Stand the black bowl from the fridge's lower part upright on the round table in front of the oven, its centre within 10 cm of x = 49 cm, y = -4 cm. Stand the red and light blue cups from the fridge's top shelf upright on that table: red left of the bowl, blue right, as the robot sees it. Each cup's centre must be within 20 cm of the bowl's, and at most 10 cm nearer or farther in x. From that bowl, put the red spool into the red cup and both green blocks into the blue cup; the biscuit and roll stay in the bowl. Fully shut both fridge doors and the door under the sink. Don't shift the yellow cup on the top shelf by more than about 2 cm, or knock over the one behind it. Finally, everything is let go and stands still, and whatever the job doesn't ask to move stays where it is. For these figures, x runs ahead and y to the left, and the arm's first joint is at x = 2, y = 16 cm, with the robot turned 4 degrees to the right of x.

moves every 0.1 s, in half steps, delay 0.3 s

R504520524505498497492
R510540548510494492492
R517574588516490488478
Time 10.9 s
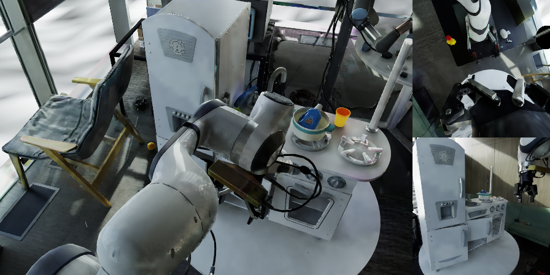C543 R516691380478596481423495564088e465614292

R522602616521486483485
R525620634524482482472
R525630642524482482482
R527632644526482480469
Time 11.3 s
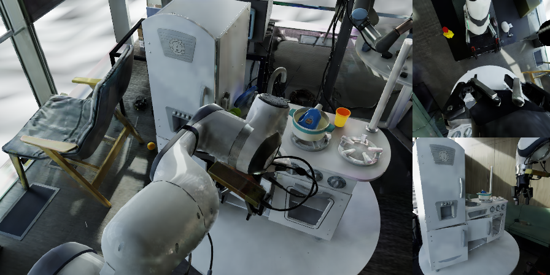C543 R518696387483598487421495561072e466613294

R528630647526482480477
R528628647526480480472
R530626647526480482482
R531622645526482482474
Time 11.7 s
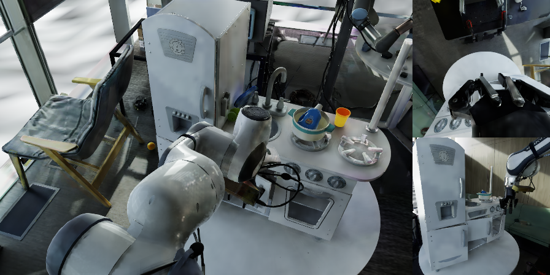C543 R522714408495600500416496554041e472610306

R533618642526484482480
R538608639525488484490
R543596638527490485500
R546576633525492486494
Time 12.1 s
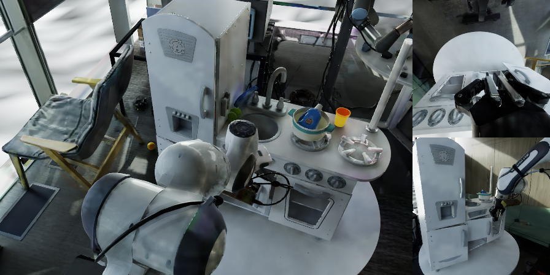C543 R525732428506599515411498546012e480610325

R550562626524496488494
R546540612517498492495
R543524599512498495500
R539510585507498498500
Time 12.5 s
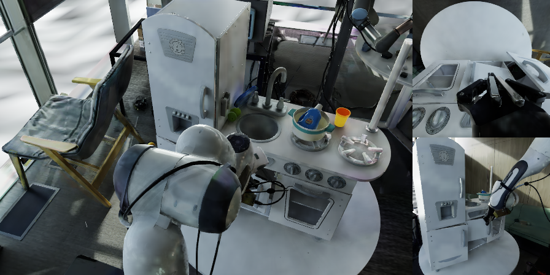C543 R530745446513595528409500542002e486614345

R535502576
R531498567
R529500560
R521502543
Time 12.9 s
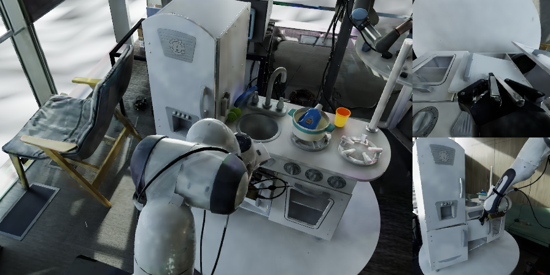C543 R535750458516593533409501541000e490619356

R515504529
R512500524
R512496524
R512496524
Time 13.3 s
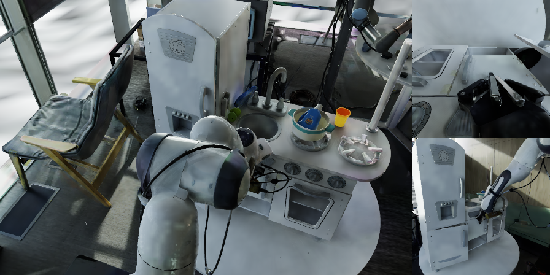C543 R538750464516593534409501541000e492622360

R512496524
R512496524
R512496524
R494492498
R474488474
R437482443499500502500
R402478413499502502500
R376476414499508504514
R365476425497512503513
R361482447496516505522
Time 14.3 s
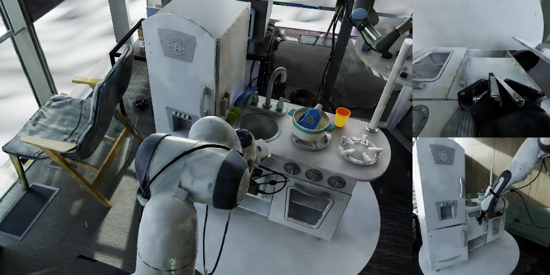C543 R534751461515593533409501541000e490621358

R363490464494520507513
R351500476492522508527
R343504482488526507518
R350506488488526505528
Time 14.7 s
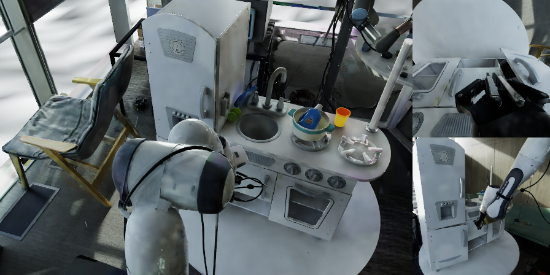C543 R514750453515594531410500545018e483616352

R360504495488526505521
R408502516489522501512
R448504538492518500500
R499508558494512498506
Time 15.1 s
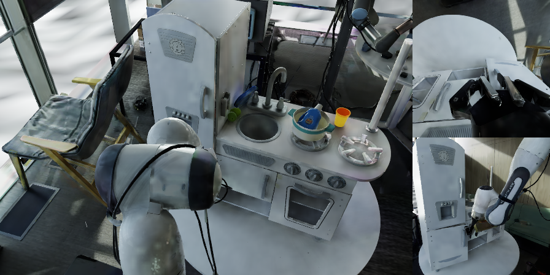C543 R489752451514596525416498554046e477615351

R530516571494510498506
R548522575494508498505
R554524575494504498500
R540520557496502501488
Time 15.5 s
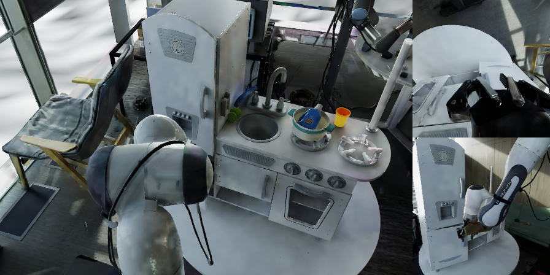C543 R479752455514597522420498560057e474616353

R523514537496500501488
R509508519496500501477
R499502510496498501487
R498500506496498501460
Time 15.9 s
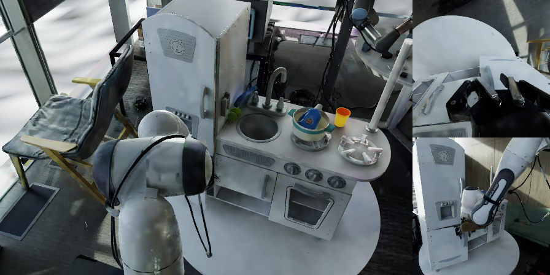C543 R486754464515597521421499562052e473620360

R501498504496500501464
R503498505498500501466
R503500503498500499474
R502502501498500499484
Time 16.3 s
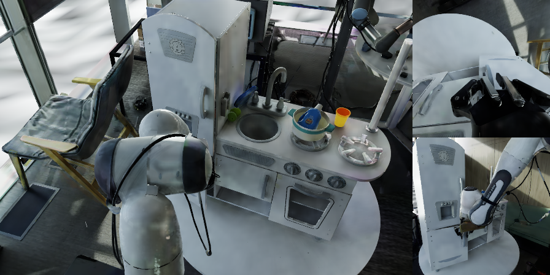C543 R486755465515597520421499561030e473621362

R500502500500500500487
R500502500500500500487
R500502500500500500487
hold
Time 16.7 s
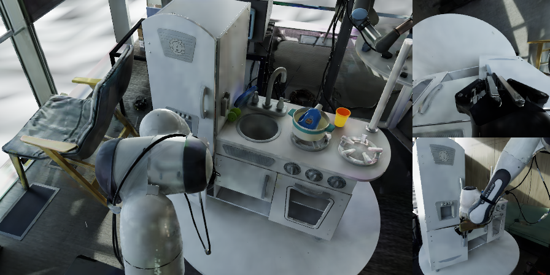C543 R487755466515597519421500561013e474621362

R481502485500512500490
R463500469500526500490
R438500454500540500490
R420500443501548498490
R402500440502552499490
R392500441504554499490
R381500449504558499490
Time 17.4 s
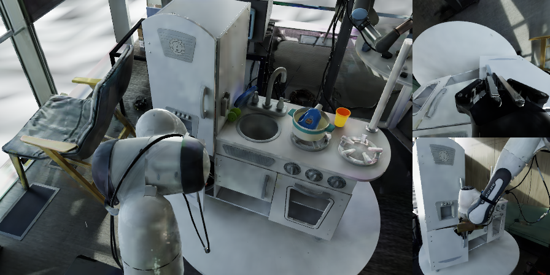C543 R483755463517597516429501570013e472620361

R375500455505560497490
R370500466505562497490
R370500477505564495490
R370502489503566497490
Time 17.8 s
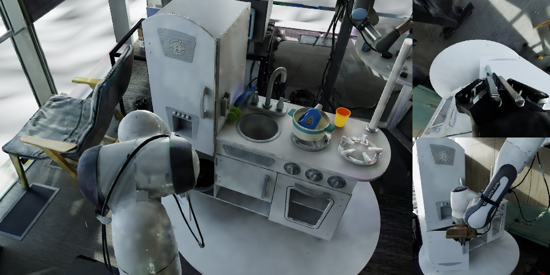C543 R468755455520598509452502588013e467619357

R372502498503570497490
R377502510501570498490
R381502517501568496490
R402502519499558498490
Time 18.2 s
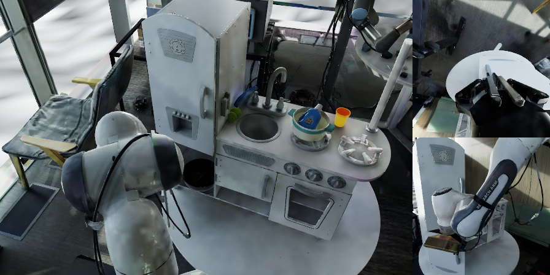C543 R448755452523597504482500598013e460620358

R418502519499550496490
R450502509499534498525
R473504501499520498525
R480480497499512498525
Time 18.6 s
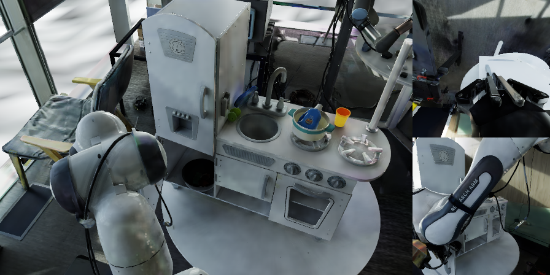C543 R432755455523597497512500599013e452625362

R481454501503508497515
R482406499506506500506
R481368495509506505500
R499346481512504510500
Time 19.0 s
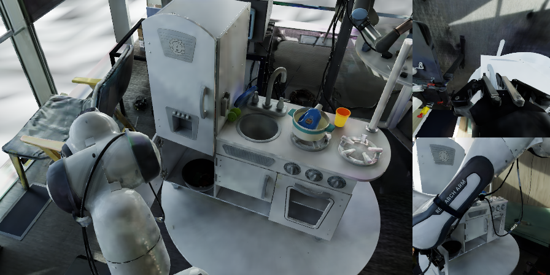C543 R426755455523597493521502598035e449628364

R519336470515504512500
R559364458517500515500
R596398446517498515500
R646444438517492515500
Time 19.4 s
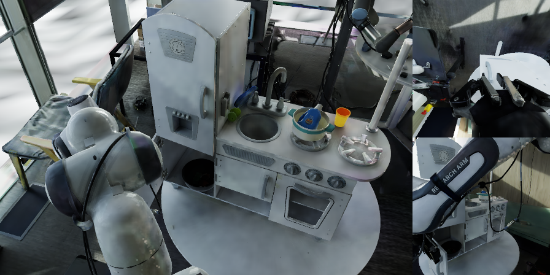C543 R422741457521598496521499598038e452624360

R677474439520488516500
R689510448522486517500
R684532455524484517500
R659568481523484513500
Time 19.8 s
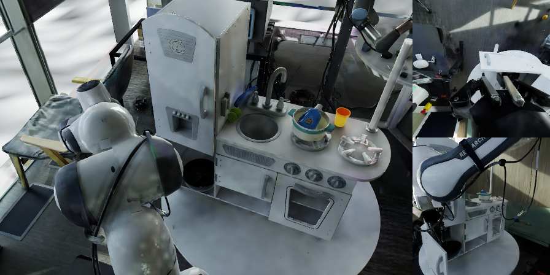C543 R433726453513599502521496598038e463615348

R631596505520484510500
R601624532517486505500
R580642555515488504500
R572656576515490500500
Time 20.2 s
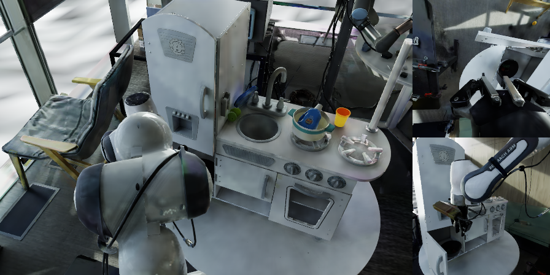C543 R461731451505599511515488598038e473612341

R574664587513490497500
R566664593511492497500
R556660596509494496500
R540638590507496498500
